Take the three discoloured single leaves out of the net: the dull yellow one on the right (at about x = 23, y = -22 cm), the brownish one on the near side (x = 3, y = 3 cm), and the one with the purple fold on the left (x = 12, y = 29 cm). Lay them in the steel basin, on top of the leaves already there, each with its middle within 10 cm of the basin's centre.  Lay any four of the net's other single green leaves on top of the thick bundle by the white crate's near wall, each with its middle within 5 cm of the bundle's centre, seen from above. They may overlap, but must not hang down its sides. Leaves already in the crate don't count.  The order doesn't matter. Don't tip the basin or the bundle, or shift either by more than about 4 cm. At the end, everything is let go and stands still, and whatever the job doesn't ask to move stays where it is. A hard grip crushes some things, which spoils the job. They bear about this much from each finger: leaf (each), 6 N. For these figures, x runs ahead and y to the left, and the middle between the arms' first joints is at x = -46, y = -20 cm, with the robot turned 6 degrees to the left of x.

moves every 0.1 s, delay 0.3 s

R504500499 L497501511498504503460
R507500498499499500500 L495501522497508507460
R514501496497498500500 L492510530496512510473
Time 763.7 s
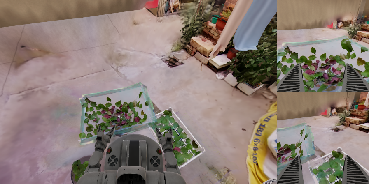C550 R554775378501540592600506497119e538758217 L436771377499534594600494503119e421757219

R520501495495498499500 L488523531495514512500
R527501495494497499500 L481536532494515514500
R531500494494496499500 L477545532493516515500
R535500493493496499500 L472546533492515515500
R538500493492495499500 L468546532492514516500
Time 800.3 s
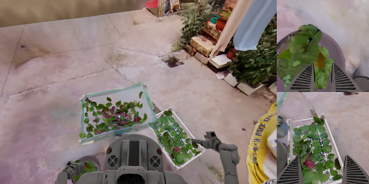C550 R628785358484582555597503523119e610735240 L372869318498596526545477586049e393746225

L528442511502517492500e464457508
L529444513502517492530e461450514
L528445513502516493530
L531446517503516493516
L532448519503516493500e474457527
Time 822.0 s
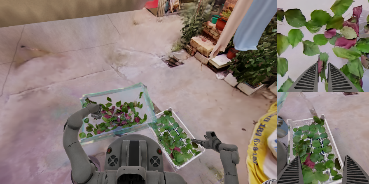C550 R628785358484582555597503523119e610735240 L392824422474592528595530490027e403683341

L513462460495502496500
L514460452494502496500
L515463447494503496500
L515465446494503496500
L517470443493503496500
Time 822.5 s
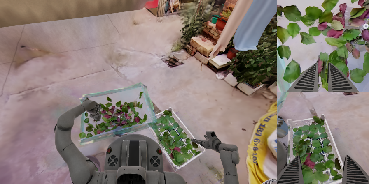C550 R628785358484582555597503523119e610735240 L398809405480596519596523484027e395672333

L517473442493504497500
L517481440493505498500
L517486439493505498500
L515496438492505498500
L513503438491506499500
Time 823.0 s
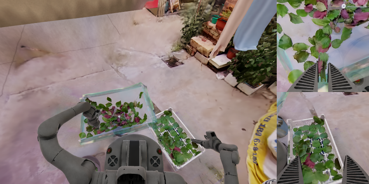C550 R628785358484582555597503523119e610735240 L407795370487599505595514474027e383662318

L509518440491507501500e496501493
L505528443492507502500e497505499
L499539452495506502500
L494547457496505503500
L490555458496504503500
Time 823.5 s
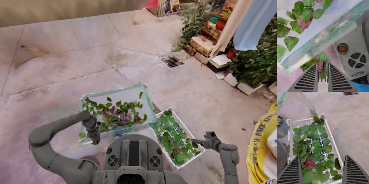C550 R628785358484582555597503523119e610735240 L410803339485599492592511461027e378665312

L486558461497504504500
L484560462499502504500
L481560464500501504500
L479561467500501504500
L477562469501500504500
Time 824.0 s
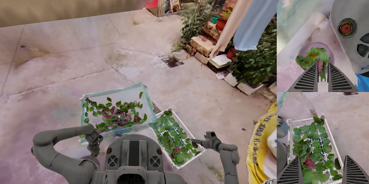C550 R628785358484582555597503523119e610735240 L402830322477597491587517454027e376680315

L476562469502500504500e501545505
L475562470502500504500
L477558471502499504500
L480553475503499504500
L485543481503500503500e507538500
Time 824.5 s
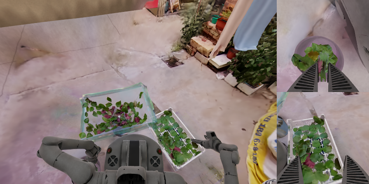C550 R628785358484582555597503523119e610735240 L391856313470595496585525454027e376697318

L487536484e506533498
L490529485501500501500
L494524490501500501500
L498519494
L499516497500500501500
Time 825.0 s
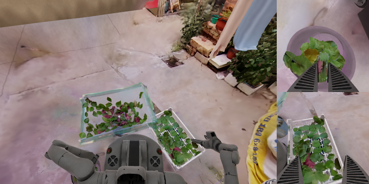C550 R628785358484582555597503523119e610735240 L383877306466594501585531457027e380713320

L501509497
L501504498
hold
hold
hold
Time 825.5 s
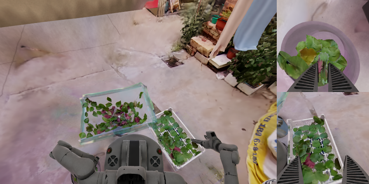C550 R628785358484582555597503523119e610735240 L383882305465594501584532456027e383720321

L500501499501500500512
L500501499501500500512
L500500499500500500507
hold
L501495500
L501490500
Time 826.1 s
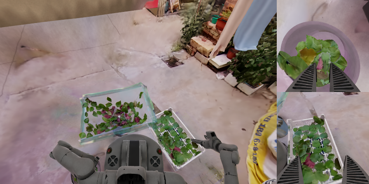C550 R628785358484582555597503523119e610735240 L383883305465594502584532457037e382719320

L502480502499500499500
L504473504498500498500
L508463510497501498500
L511456514496501497500
L515446519495501496500
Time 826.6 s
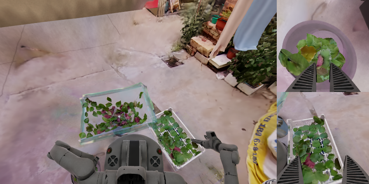C550 R628785358484582555597503523119e610735240 L383876303466594499585530456037e380713319

L517439523495501496500
L517436528496501496500
L515436530496501496500
L513436532497499497521
L511437534498498498521
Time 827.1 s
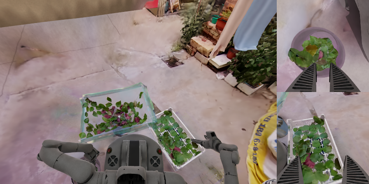C550 R628785358484582555597503523119e610735240 L390849309471595490585521452037e374694314

L506438538500498499511
L501439540500497500500
L497443545502494502500e521451513
L493446550504493504500e527449517
L490450562507493506500
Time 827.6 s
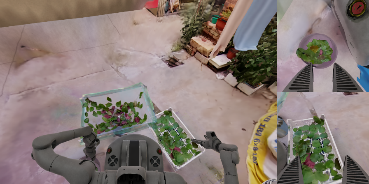C550 R628785358484582555597503523119e610735240 L397818322476595482588513455057e375676312

L488457562507493508500
L485469562507493510500
L483478565508494511500
L483491565508496511500
L484498565508497512500e548501535
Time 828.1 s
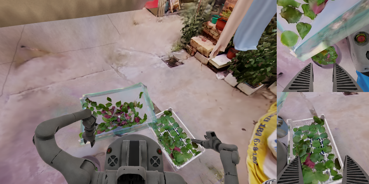C550 R628785358484582555597503523119e610735240 L393797349469594486592526469057e390659321

L486507564508499513500e552511538
L488511566508501513500
L490519562507503513500
L489523561506504514500
L491525551505505513500
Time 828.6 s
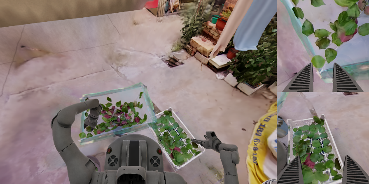C550 R628785358484582555597503523119e610735240 L384797386448585500584551479057e413663338

L493525542504505512500
L494523532504504510500
L495521525504504509500
L493518516504504509500
L491515509504503509500
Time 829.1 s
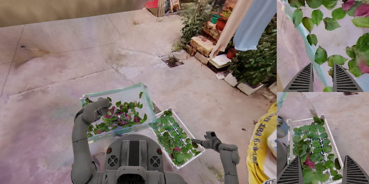C550 R628785358484582555597503523119e610735240 L379806408433573511571568480057e429680348

L495509504502502505500
L499505501
hold
hold
hold
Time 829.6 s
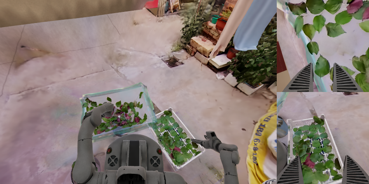C550 R628785358484582555597503523119e610735240 L376812413426565517562576480057e435692350

hold
L494505500
L489510500
L486513498
L486513498
L487511497
L488510497
L490509497
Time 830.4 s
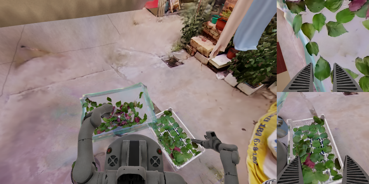C550 R628785358484582555597503523119e610735240 L371816413426565518562576480057e434694350

L491508497
L493505498
L495503498
L497502499501499500493
L498501499501500500493
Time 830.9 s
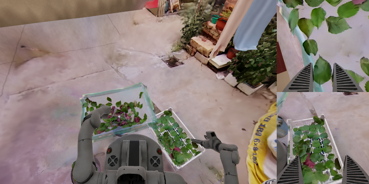C550 R628785358484582555597503523119e610735240 L367820412426565517562576480057e433697350

L500500499500500500488
L501498500500500500492
L501498500500499500488
L502498499500499500492
L501499498499500500487e496498500
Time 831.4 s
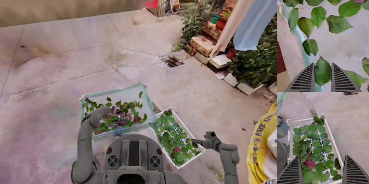C550 R628785358484582555597503523119e610735240 L366820412426565518562576481040e432697349

L501500498499500500491
L498500495
L499499497
L501499499
L502498500500500499507
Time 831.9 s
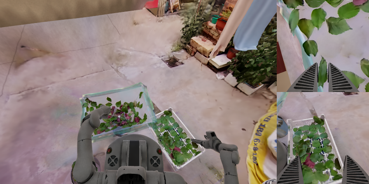C550 R628785358484582555597503523119e610735240 L367820413426565518562576481029e431697350

L505496501
L508493502
L513489503
L517486504
L520483504
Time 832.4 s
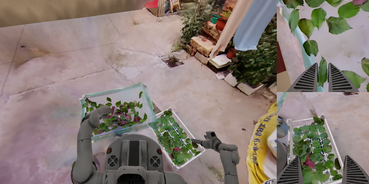C550 R628785358484582555597503523119e610735240 L367819412426565518562576481029e432696350

L521482504
L513488504e510492500
L505494503e508497500
L505497504
L504499503
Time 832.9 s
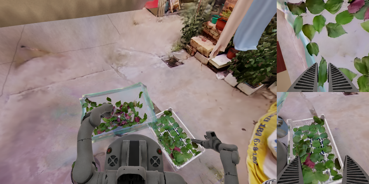C550 R628785358484582555597503523119e610735240 L374812412426565517562576481029e434692350

L502500502
L502500502
L502499502
hold
hold
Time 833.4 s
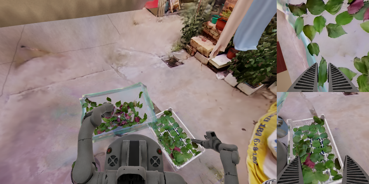C550 R628785358484582555597503523119e610735240 L376812413426565517562576481029e435690350

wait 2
L510496498497499491500
L521491495494499481500
L529483490494497478500
L535481485494496479500
L544479479493496479500
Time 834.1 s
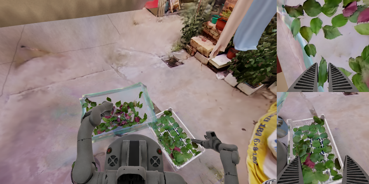C550 R628785358484582555597503523119e610735240 L381811413436575515572566478029e433686349

L551478474493495478500
L555478471494495478500
L556479470494496478500
L557480469494498478500e483474487
L557481468495498478500e483477486
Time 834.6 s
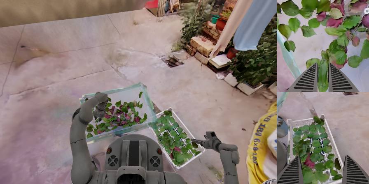C550 R628785358484582555597503523119e610735240 L409801400473596500594526479029e422669344

L558481470496499478500
L558482471497500477500
L558485471498502477500
L557486470498502477500e471495484
L558488470499503477500e472500485
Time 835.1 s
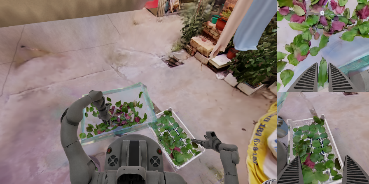C550 R628785358484582555597503523119e610735240 L437792386509599492597489479028e412660338

L558489472501504477500
L561491473502505476500
L562494472502506476500
L563499473503507477500
L563502475504507478500
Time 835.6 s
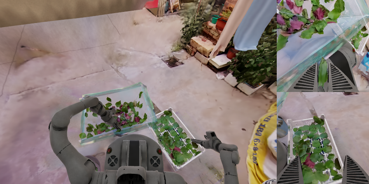C550 R628785358484582555597503523119e610735240 L470785370551585490580448470028e397663331

L564507477506507480500
L564510479507507481500
L565514483508507483500
L565519486509507486500
L565523489510505489500
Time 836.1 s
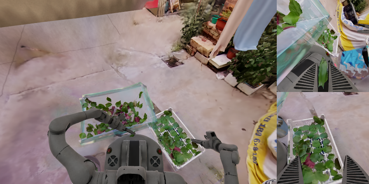C550 R628785358484582555597503523119e610735240 L499785361575565490555430455028e392675332

L565526491510504491500e526542521
L563530495511503495500
L560535498510501498500
L560535502510499500500
L560535505511498501500
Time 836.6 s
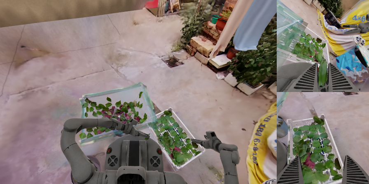C550 R628785358484582555597503523119e610735240 L531795360585552496537433436028e404692341

L558537506510497503500
L557539507510496505500
L556541508510495507500
L556541508510493508500
L549539506509493508500e556531489
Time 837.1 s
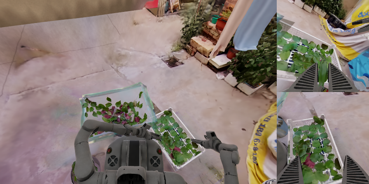C550 R628785358484582555597503523119e610735240 L562815367582556514545451425028e429709347

L543536503508494507500e553529484
L530535501506495507500
L524530499505496506500
L517525499504497505500
L512523497503497505500
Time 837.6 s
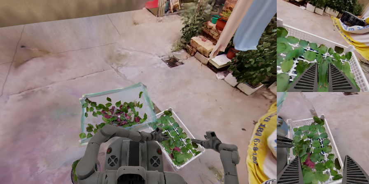C550 R628785358484582555597503523119e610735240 L582831374572561531559469425028e452721343

L506520497503498504500
L504517495503499503500
L501511496
L501505497
L500503499
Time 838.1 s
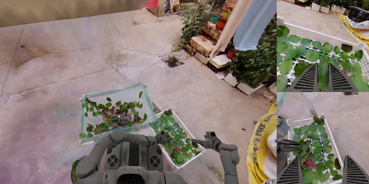C550 R628785358484582555597503523119e610735240 L587841375566564539564479427028e464726337

L500502499
L500502498
L499502498
L499502499
hold
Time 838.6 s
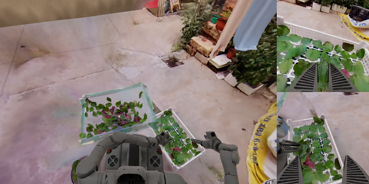C550 R628785358484582555597503523119e610735240 L587841374566564540565479427028e465728335

hold
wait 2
L500500500500500500514
L500500500500500500511
L500499500500500500506
hold
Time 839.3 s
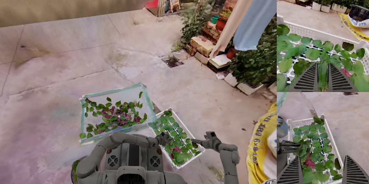C550 R628785358484582555597503523119e610735240 L587842374566564540565479427033e465728335

L499495499
L498490498
L492481498498501498500
L487475498496502497500e468488518
L475470496495505495500e453484522
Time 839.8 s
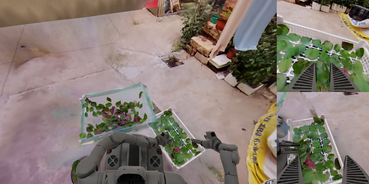C550 R628785358484582555597503523119e610735240 L587841373566564539564479426039e462726337

L464471490493507494500
L451467491492508493500
L445463490491508492500
L440464492490507493500
L439465492489506494500
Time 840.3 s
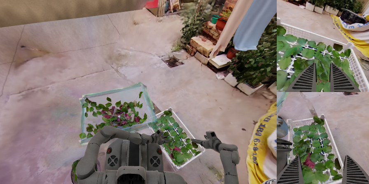C550 R628785358484582555597503523119e610735240 L574826366576560525553464423039e442718344

L437467492488504496540
L437467493488503497540
L437467495488502499525
L437468497488501501506
L437469499488499503500
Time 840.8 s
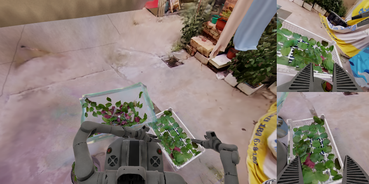C550 R628785358484582555597503523119e610735240 L542807358584555502540442429077e410702344

L436470501487498505500e461469475
L436471504487496507500e466468474
L435474506487495510500
L435476509489494513500
L434478515490492515500
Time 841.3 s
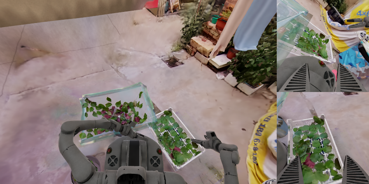C550 R628785358484582555597503523119e610735240 L513795357580560492545431443081e393688335

L433484518491491518500
L434488521492492520500
L435492523494492521500
L436496525496492523500
L438501526497493523500
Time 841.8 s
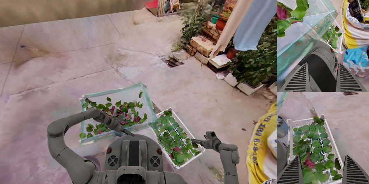C550 R628785358484582555597503523119e610735240 L480788363561578488571439464081e388673328

L439504528499494523500
L440509528500495523500
L442511529501497523500
L444515529502498523500
L446518528503498522500
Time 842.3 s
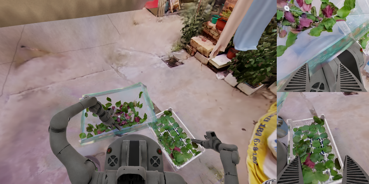C550 R628785358484582555597503523119e610735240 L447791377526596491593473477081e398664332

L447523526503499521500e536505518
L448525528504500521500e536511518
L451525529506501522500
L451528526507502522500
L457527520506502520500
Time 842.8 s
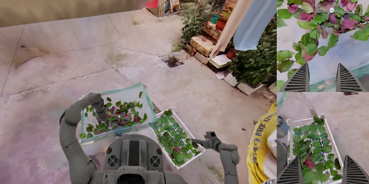C550 R628785358484582555597503523119e610735240 L416802393486599497597513480081e414665341

L464525516505502519500
L473521512505502518500
L479519508505501516500
L485515504505500517500
L488513501505500519500
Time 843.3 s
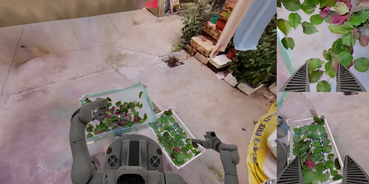C550 R628785358484582555597503523119e610735240 L392815405448585510583553482081e427678347

L497509499503500512500
L502506497500500503500
L501502499
hold
L501501498
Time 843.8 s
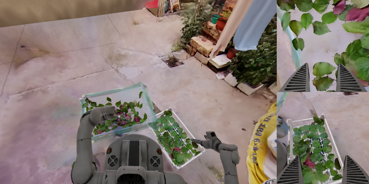C550 R628785358484582555597503523119e610735240 L387819406432572515571569486081e434686349

L501501498
L501501498
hold
hold
hold
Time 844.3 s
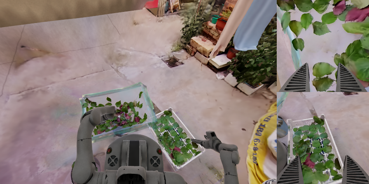C550 R628785358484582555597503523119e610735240 L387819406432572515571569486081e434687349

L496506496
L491511494500498500500
L488513494
L488512495
L488511496
L489510496
L491508497
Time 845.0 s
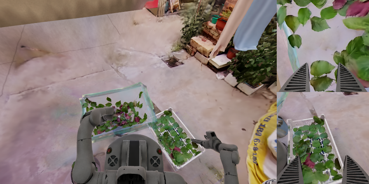C550 R628785358484582555597503523119e610735240 L384823403432572513571569487081e433689349

L493506497
L495504499
L496503500
L497502501
L498501501
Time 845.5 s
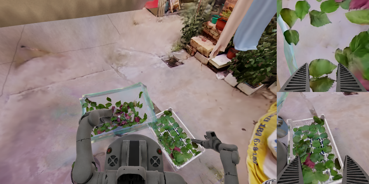C550 R628785358484582555597503523119e610735240 L380827401432572513571569487081e431691349

L499501501501501500492
L499500501501501500492
L499499502
L499498505
L499498503
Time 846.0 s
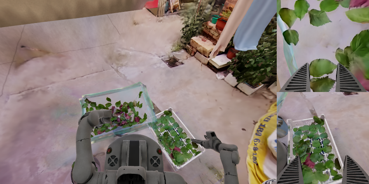C550 R628785358484582555597503523119e610735240 L380828400432572513571569486076e430691349

hold
hold
hold
L501499501
L502499501
